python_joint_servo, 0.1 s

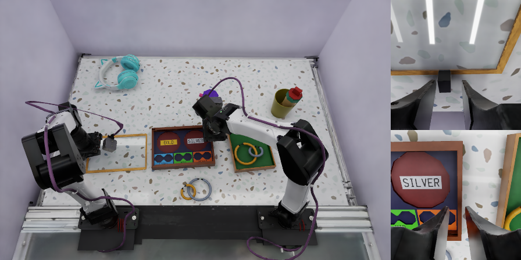R joints 44 104 73 -39 14 38, 286 -53 62, 40 5 -92, 8 -100 -2, 25. L joints 24 95 53 -50 4 110, 238 434 19, -1 -8 -100, -100 -7 2, 35. Camera -170 24 964, 48 -1 -88, 0 -100 1
right.servo_j([0.773, 1.819, 1.274, -0.687, 0.248, 0.657])
right.gripper.move(0.025)
left.servo_j([0.419, 1.662, 0.925, -0.866, 0.067, 1.921])
left.gripper.move(0.035)

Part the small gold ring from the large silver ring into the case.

right.servo_j([0.771, 1.813, 1.273, -0.688, 0.253, 0.664])
right.gripper.move(0.026)
left.servo_j([0.416, 1.656, 0.933, -0.880, 0.072, 1.920])
left.gripper.move(0.036)
